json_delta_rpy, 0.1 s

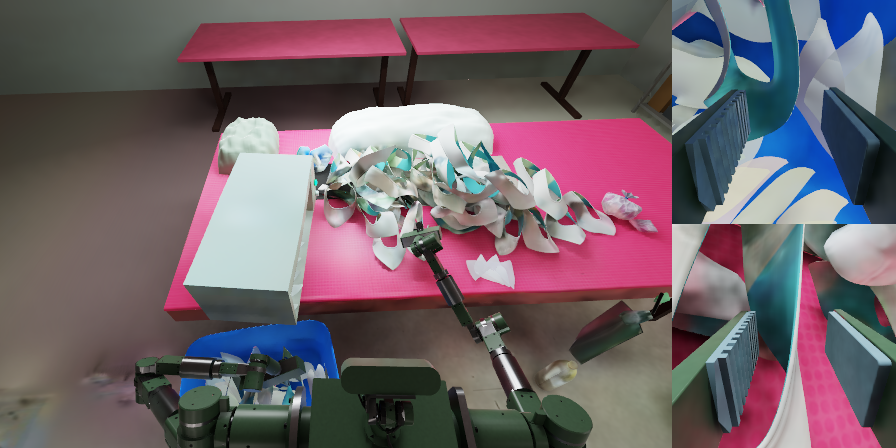R 790 -281 63, 79 -33 -52, -7 -89 45, 37. L 216 254 -120, 4 -25 -97, 28 -92 26, 40. Camera -101 76 1132, 65 2 -76, 2 -100 -1

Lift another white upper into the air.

{"right": {"position": {"x": -0.4, "y": 0.4, "z": -0.1}, "rotation": {"roll": 0.1, "pitch": 0.1, "yaw": 0.1}, "grip": 0.00}, "left": {"grip": 0.47}}
